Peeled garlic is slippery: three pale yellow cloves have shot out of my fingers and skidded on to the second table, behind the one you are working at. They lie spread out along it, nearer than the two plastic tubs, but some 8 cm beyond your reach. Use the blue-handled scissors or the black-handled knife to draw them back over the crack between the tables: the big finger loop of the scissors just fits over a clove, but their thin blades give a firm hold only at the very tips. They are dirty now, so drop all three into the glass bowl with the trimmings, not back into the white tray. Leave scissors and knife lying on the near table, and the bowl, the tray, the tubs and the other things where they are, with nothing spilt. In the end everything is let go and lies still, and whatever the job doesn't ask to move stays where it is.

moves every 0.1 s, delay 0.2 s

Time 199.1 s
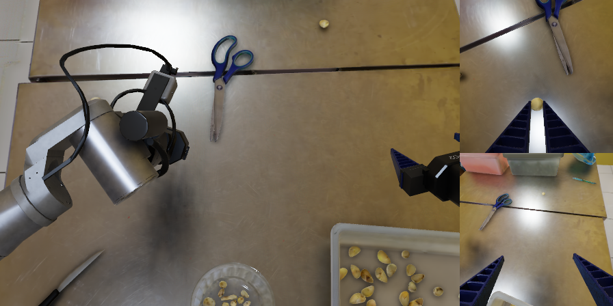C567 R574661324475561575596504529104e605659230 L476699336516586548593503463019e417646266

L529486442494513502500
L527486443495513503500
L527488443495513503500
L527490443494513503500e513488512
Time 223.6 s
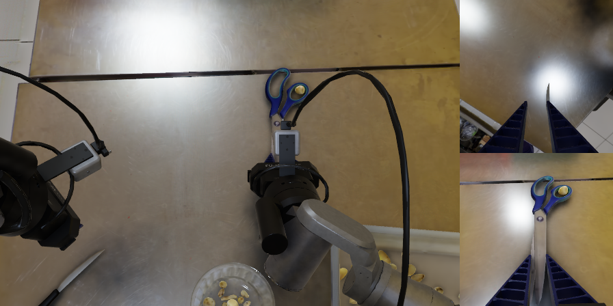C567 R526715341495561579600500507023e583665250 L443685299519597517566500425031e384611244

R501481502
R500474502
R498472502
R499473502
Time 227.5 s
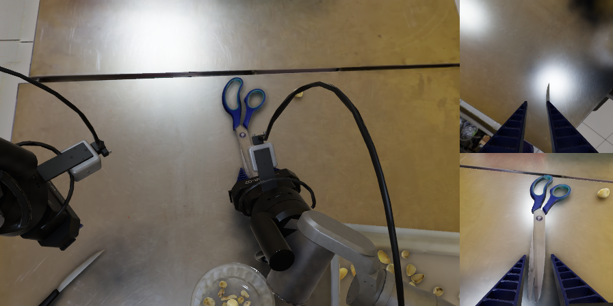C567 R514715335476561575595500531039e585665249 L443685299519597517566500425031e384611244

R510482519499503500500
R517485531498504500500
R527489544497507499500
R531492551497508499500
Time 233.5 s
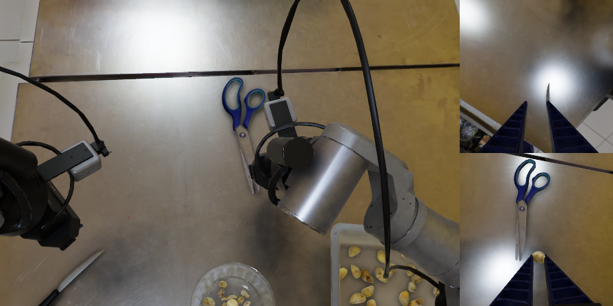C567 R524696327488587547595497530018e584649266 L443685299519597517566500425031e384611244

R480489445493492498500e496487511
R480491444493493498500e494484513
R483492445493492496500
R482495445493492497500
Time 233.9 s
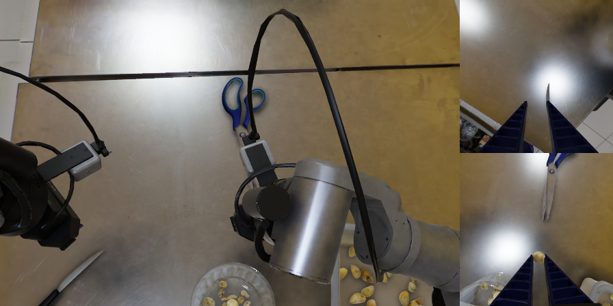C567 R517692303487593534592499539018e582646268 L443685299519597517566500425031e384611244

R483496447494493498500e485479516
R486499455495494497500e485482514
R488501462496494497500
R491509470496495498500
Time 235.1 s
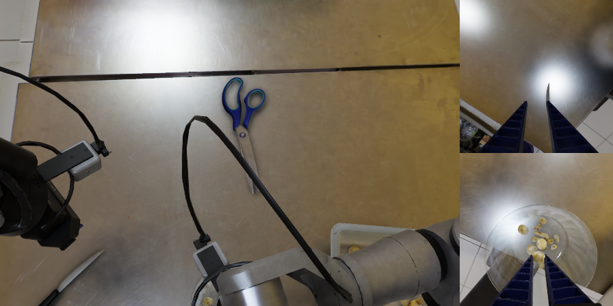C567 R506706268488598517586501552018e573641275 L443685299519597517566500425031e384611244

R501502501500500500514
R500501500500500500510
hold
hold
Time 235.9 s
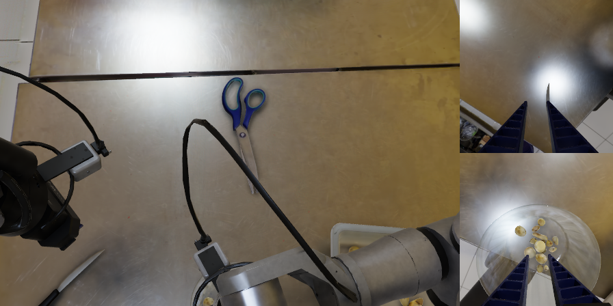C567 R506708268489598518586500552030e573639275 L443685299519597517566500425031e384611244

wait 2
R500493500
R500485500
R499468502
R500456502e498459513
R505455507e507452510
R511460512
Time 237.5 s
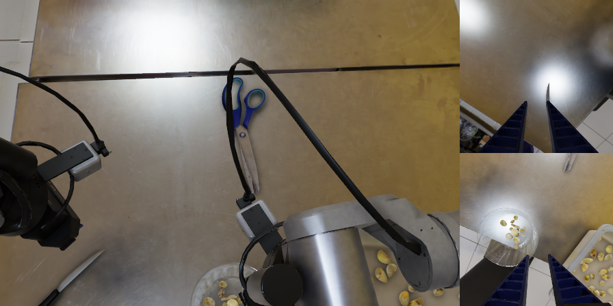C567 R521682276489598518586500552030e589613274 L443685299519597517566500425031e384611244

hold
hold
hold
hold
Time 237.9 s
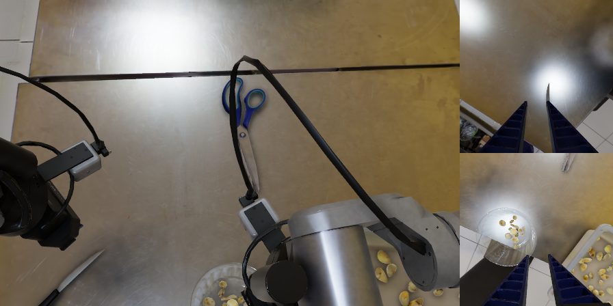C567 R521681276489598518586500552030e590613273 L443685299519597517566500425031e384611244

hold
hold
hold
hold
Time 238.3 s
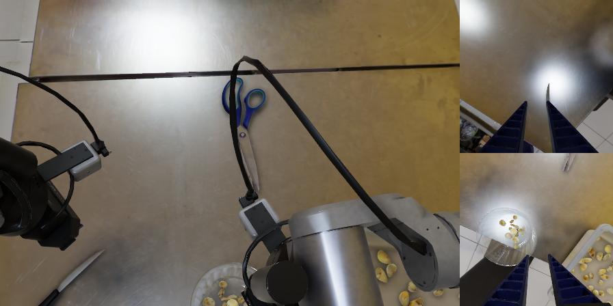C567 R521681276489598518586500552030e590613273 L443685299519597517566500425031e384611244

hold
hold
hold
hold
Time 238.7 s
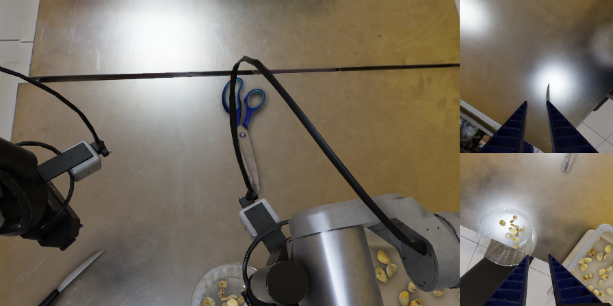C567 R521681276489598518586500552030e590613273 L443685299519597517566500425031e384611244

done
